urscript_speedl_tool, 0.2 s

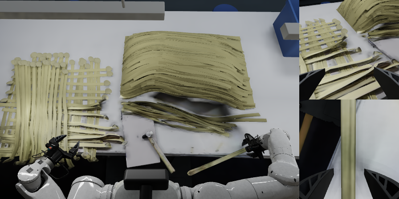R 584 1184 187, -16 99 -6, -36 0 93, 50. L -421 1009 209, 33 57 76, 91 1 -41, 90. Camera 1200, -1 92 40, 100 1 0

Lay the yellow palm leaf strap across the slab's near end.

speedl(in_tool([-0.003, 0.001, 0.008, 0.00, 0.00, 0.00]), a=5) # right
rq_move(114) # right
speedl(in_tool([0.000, 0.000, 0.000, 0.00, 0.00, 0.00]), a=5) # left
rq_move(0) # left
